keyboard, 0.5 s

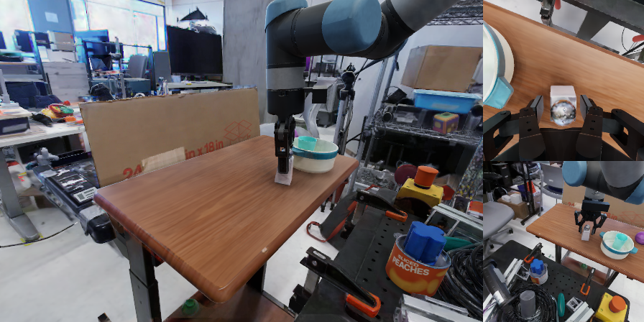R 108 200 495, 11 99 -4, -29 -1 -96, 46. Camera 251, 2 38 92, 100 -6 0

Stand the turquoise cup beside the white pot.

> r8 z2
